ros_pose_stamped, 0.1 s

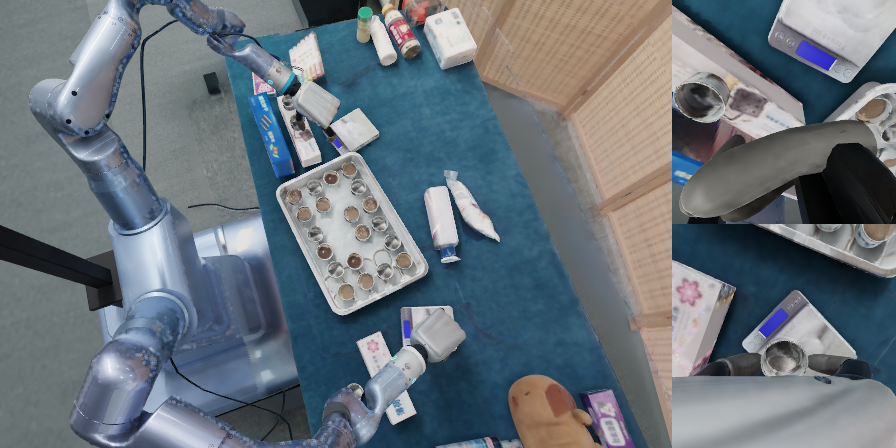R 495 -270 84, -8 15 -99, 87 49 0, 39, tips -11 98 114, -26 132 141, -31 77 83, -45 60 77, -63 68 61. L 404 280 98, -23 -23 -95, 70 -71 0, 63, tips 15 85 129, 27 139 140, 32 74 89, 50 64 80, 65 80 68. Camera 286 -269 1062, 9 29 -95, 95 -30 0
right_pose: {position: {x: 0.4955, y: -0.2696, z: 0.0836}, orientation: {x: -0.501, y: -0.861, z: -0.043, w: 0.074}}
right_gripper: {position: 0.0389}
right_thumb: {thumb_x: -0.0112, thumb_y: 0.0979, thumb_z: 0.1144}
right_index: {index_x: -0.0256, index_y: 0.1324, index_z: 0.1406}
right_middle: {middle_x: -0.0312, middle_y: 0.0767, middle_z: 0.0831}
right_ring: {ring_x: -0.0450, ring_y: 0.0603, ring_z: 0.0771}
right_little: {little_x: -0.0633, little_y: 0.0677, little_z: 0.0608}
left_pose: {position: {x: 0.4036, y: 0.2802, z: 0.0975}, orientation: {x: 0.913, y: 0.373, z: -0.153, w: 0.063}}
left_gripper: {position: 0.0627}
left_thumb: {thumb_x: 0.0152, thumb_y: 0.0849, thumb_z: 0.1285}
left_index: {index_x: 0.0275, index_y: 0.1386, index_z: 0.1400}
left_middle: {middle_x: 0.0322, middle_y: 0.0739, middle_z: 0.0886}
left_ring: {ring_x: 0.0499, ring_y: 0.0640, ring_z: 0.0799}
left_little: {little_x: 0.0649, little_y: 0.0804, little_z: 0.0683}

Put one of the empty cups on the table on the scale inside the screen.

right_pose: {position: {x: 0.5229, y: -0.2669, z: 0.0643}, orientation: {x: -0.518, y: -0.851, z: -0.043, w: 0.072}}
right_gripper: {position: 0.0223}
right_index: {index_x: -0.0256, index_y: 0.1323, index_z: 0.1405}
left_pose: {position: {x: 0.3905, y: 0.3110, z: 0.1000}, orientation: {x: 0.917, y: 0.364, z: -0.155, w: 0.058}}
left_gripper: {position: 0.0701}
left_thumb: {thumb_x: 0.0151, thumb_y: 0.0854, thumb_z: 0.1280}
left_index: {index_x: 0.0276, index_y: 0.1380, index_z: 0.1400}
